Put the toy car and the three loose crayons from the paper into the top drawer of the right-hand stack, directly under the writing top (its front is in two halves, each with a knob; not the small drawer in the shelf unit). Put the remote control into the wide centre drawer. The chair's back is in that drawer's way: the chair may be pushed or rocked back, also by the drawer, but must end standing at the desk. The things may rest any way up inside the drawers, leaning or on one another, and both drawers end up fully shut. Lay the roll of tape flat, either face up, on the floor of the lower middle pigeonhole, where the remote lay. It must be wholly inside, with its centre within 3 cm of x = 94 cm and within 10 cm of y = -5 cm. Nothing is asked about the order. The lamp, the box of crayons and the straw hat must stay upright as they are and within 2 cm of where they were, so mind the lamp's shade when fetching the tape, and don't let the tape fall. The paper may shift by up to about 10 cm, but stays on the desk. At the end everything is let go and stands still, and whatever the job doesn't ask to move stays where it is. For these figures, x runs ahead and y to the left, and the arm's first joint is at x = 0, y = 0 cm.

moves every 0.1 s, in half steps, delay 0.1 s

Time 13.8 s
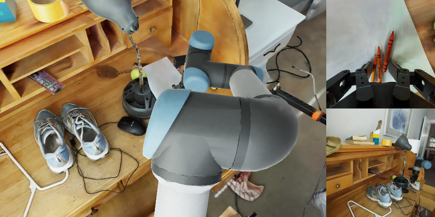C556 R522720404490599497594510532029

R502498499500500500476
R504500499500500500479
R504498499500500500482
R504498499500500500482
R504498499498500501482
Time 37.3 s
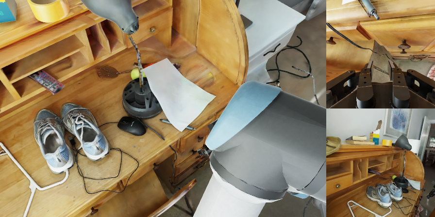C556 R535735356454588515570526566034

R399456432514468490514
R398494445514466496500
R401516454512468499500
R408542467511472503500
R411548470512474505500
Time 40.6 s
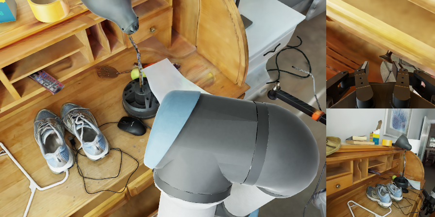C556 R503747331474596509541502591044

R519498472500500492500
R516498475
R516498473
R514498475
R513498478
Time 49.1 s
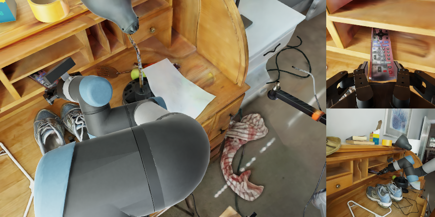C556 R410679388434556549560500580046

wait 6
R503492495
R508484490
R520480476500502500490
R530482467500504500490
R550486447500508500490
R565488433500512500490
R579490423500514500490
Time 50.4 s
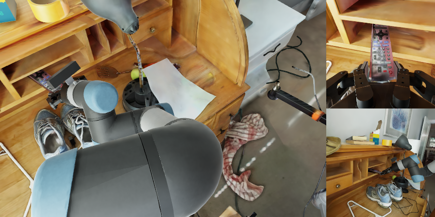C556 R417676380435557551562500578046

R581488422500514500490
R588486429497514497490
R596484435495512495490
R614484446491512490490
R626482454488510487490
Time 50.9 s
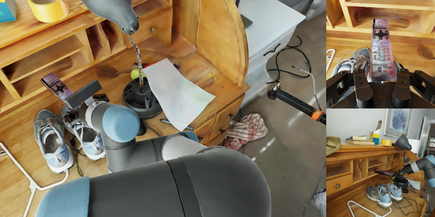C556 R437674363442560556570501572046

R635480462483510484490
R638480465481508482490
R637482461478508479490
R635486455477508477490
R629492442472508474490
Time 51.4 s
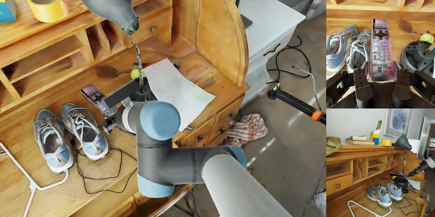C556 R468670353456575549575501566046

R626500431470506473490
R615508413463506469490
R606514403460504465490
R593520392455504463490
R586522388455502463490
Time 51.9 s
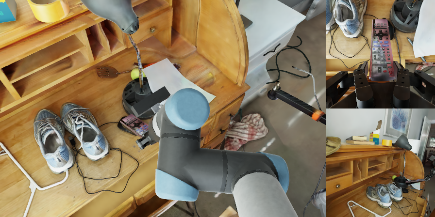C556 R495672334478594526578501562046

R571526396460502465490
R564526408464502468490
R540534442476502480490
R524542465484500488490
R506542490495500495490
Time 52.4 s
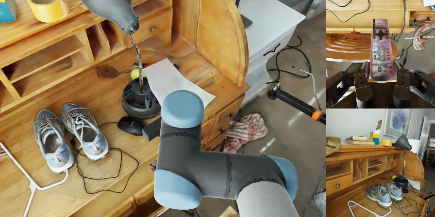C556 R509678314501600499579500561046

R501536498
R497520503
R498510501
hold
hold
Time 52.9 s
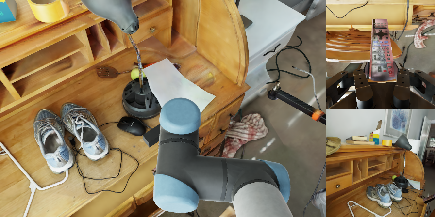C556 R510684313503600497579499561046

hold
R499514502501500502490
R497524503503500503490
R495546505508500508490
R494560508513500511490
R492570510516500512490
R491568513515500510490
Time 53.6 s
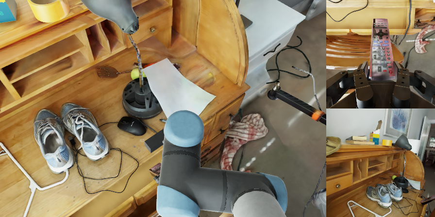C556 R509692314498600503579500561046

R487566514513500511490
R486566516513500511490
R484560519511500511490
R483558521511500510490
R482552524511500510490
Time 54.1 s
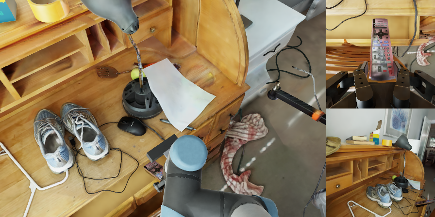C556 R506706318489598515579500561046

R480552524511500510490
R476548527511500510490
R476546527510500508490
R475544530508500508490
R473542530508500506490
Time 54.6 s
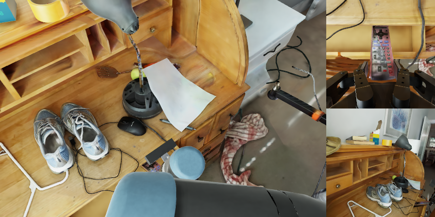C556 R501717324483596523579500561046

R470544535508500508490
R466544536510500508490
R469542537513500511490
R468538536516500512490
R475528532513500511490
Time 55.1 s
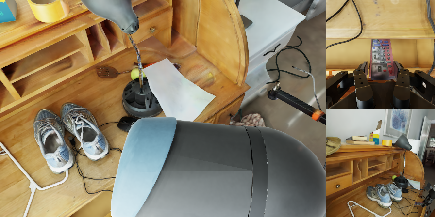C556 R494727332477592531579500561046

R480522526508500508490
R483518521505500505490
R484522519505500505490
R487524514502500501490
R492528508498498499490
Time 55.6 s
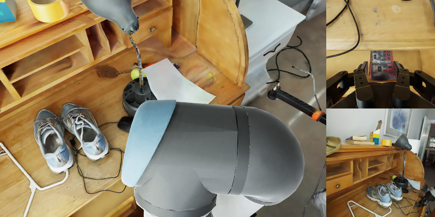C556 R491731337472589537580500561046

R493530506493498496490
R495534505492500494490
R493534506492500494490
R493534506492500494490
R493528506493500496490
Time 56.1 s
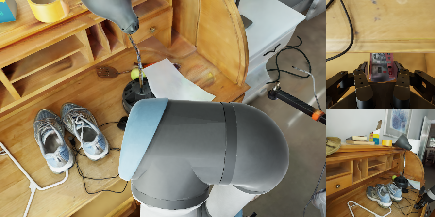C556 R489738339475591533579500561046

R495526503493500496490
R496518501
R498510501
R498504499499500498514
R498504499500500500512
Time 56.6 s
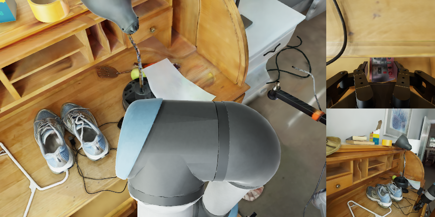C556 R488742340477593530579500561046

R498502501500500500512
R500502500500500500506
hold
hold
hold
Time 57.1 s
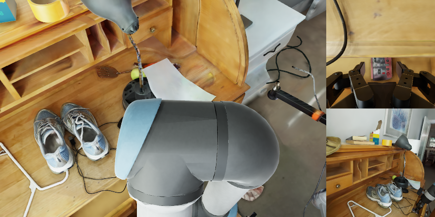C556 R488742340477593530579500561058

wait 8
R501492498
R503482495
R508456490
R513436488
R521424480498500499500
R526426472493500496500
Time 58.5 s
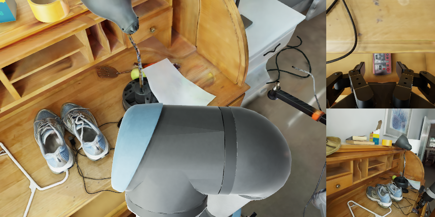C556 R490735337477593529579500561058

R535444460485500490500
R543458451481500482500
R537476459483500484500
R528482472489500489500
R513492488495500495500
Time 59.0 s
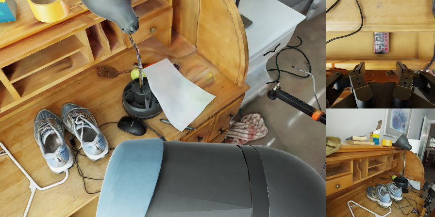C556 R497725328486597518579500561058

R507494496
R502496501
R502496501
R502496501
R502496501
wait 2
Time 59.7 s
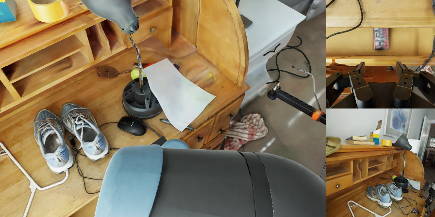C556 R498724327488598516579500561058

hold
hold
R504500493498500501460
R510502483498500499460
R518508468497500497460
R522516459497500497460
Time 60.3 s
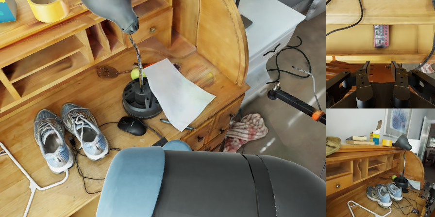C556 R499724325488598515579500561033

R517532471498500499475
R508544485498500499487
R501552496
R501552498
R495544505
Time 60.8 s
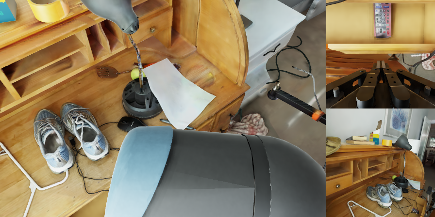C556 R502732320490599514579500561001

R490538511501500502499
R482522519503500503499
R480512524505500505499
R469504537513500509499
R463504547516500514499
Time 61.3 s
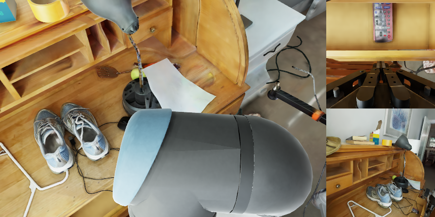C556 R499738324488598516579500561001

R455504556521500517499
R455504556521500517499
R461504548518500514499
R467504538514500513499
R473504530511500510499
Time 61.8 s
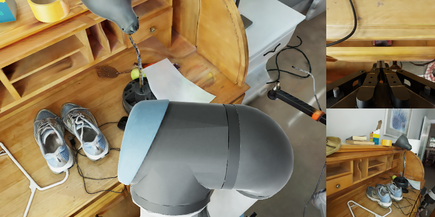C556 R491738335477592530579500561001

R476504525510500508499
R482502519507500504499
R485502514505498505499
R490502509
R493504504
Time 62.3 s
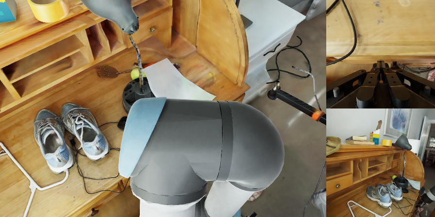C556 R487738339473589536579500561001

R499502498
R500502494
R501502496
hold
hold
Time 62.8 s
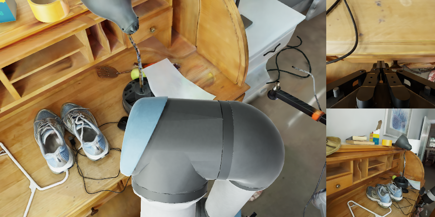C556 R487739339472589536579500561001

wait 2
R504496493498500499499
R511490487495500497499
R521472471492500494499
R527458464490500492499
R518432466494500493540
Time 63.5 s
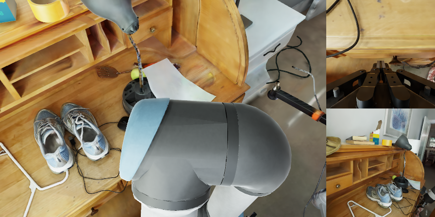C556 R490736336474591533579500561001

R504416476498502499540
R486388487505502503540
R477372492507500504540
R467362499510500506540
R463362502510502508540
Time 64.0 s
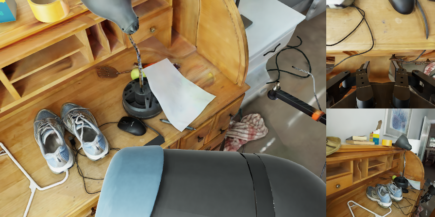C556 R489713331474591534579500561046

R456364512513506509533
R449366520515508508520
R442370532517510508508
R438374539519512509500
R436376546519512509500
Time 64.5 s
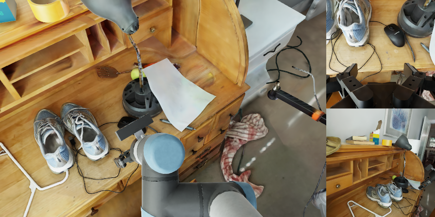C556 R479686335471585543582499557085

R434378547520514511500
R434378547519514509500
R434380547520516511500
R434378547521514509500
R436378546522514511500
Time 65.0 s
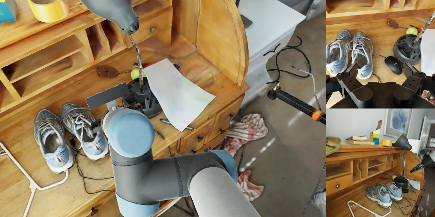C556 R463656347470574560589498546085

R436376546519514509500
R434378549519514509500
R433382551519514509500
R434386553520514511500
R436394561520512511500
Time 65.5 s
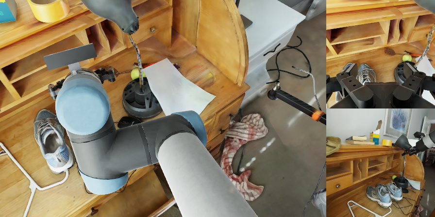C556 R449628358473561574593498536085

R437402567519512509500
R443428580516508506500
R447444587514506507500
R455468587512502505500
R461476579512500505500
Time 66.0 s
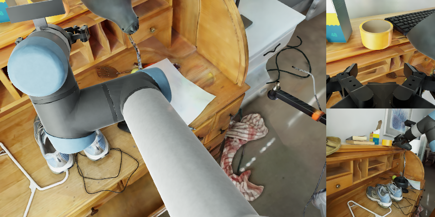C556 R436610376475549584596500529085

R473488555509500502500
R481490538
R492496515
R494498508
hold
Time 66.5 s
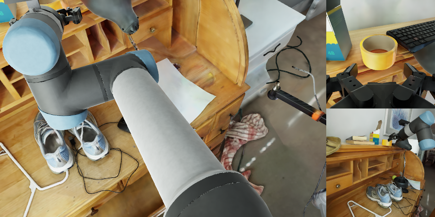C556 R432607386474544586596500528085

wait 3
R496506507
R493510514500498500500
R488520532
R485526543500496500500
R485526545
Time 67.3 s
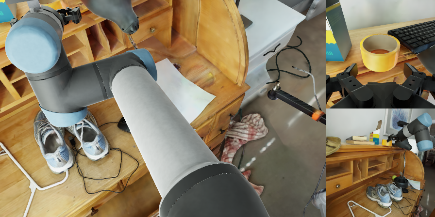C556 R431609388474544586596500529085

R490518538
R493510529
R494506524
R497502513
R500500508
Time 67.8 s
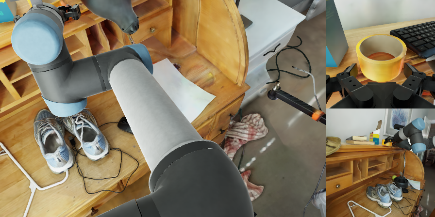C556 R427613397473544585595500530085

hold
hold
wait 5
R500502500500498500460
R500502500500498500460
R502500499500500500460
